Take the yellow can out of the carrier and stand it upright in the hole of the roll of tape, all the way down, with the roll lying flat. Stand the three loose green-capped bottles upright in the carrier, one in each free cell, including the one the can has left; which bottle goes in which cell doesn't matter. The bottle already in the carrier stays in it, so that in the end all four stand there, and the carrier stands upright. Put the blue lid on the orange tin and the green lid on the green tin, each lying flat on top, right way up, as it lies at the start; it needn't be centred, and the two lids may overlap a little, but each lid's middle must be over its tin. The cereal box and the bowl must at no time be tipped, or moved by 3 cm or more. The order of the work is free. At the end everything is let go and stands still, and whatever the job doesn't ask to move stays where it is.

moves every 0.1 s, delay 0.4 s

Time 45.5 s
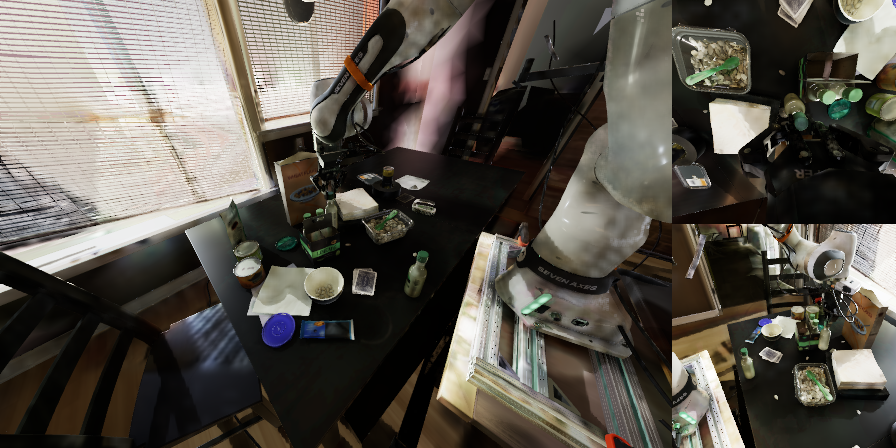C536 R492582413498600501411499455027e577460347

R509446479500500497490
R506454472500500496490
R501456459500500496490
R499456449501501496490
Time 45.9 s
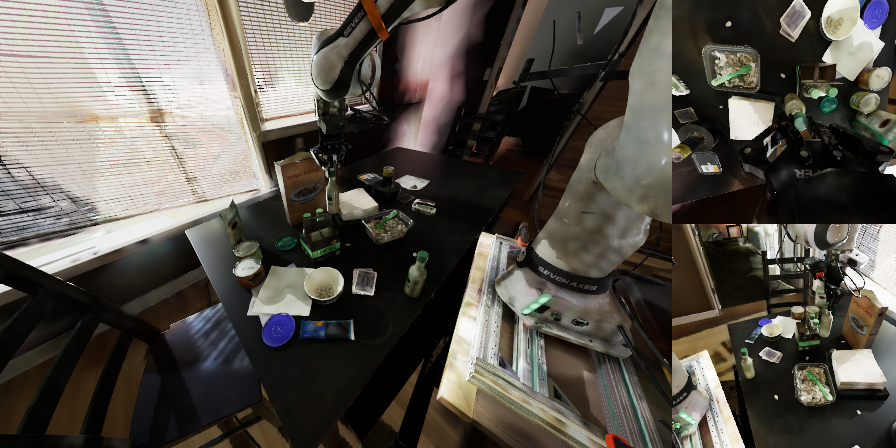C536 R495563411497600500411497455027e585455341

R499460448501502497490
R502464451502502497490
R504485463502503497490
R504504474502503497490
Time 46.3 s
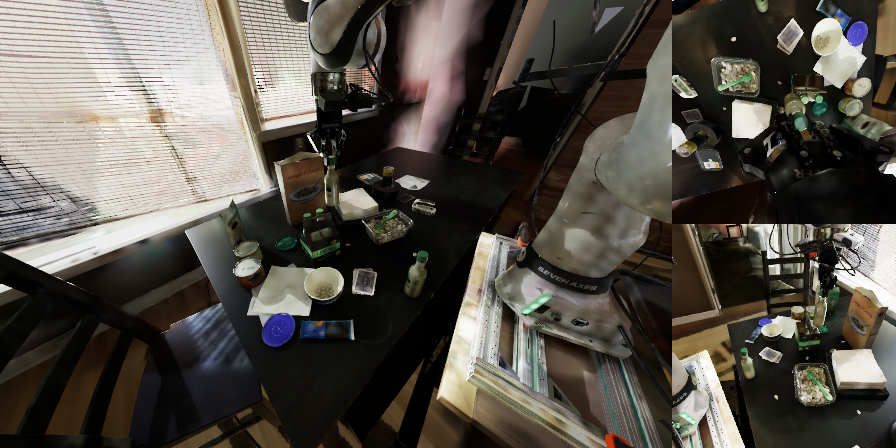C536 R493550398497600498412497453027e591451335

R505524489502503497490
R502535501503502497490
R499539509503502498490
R497529511503502499490
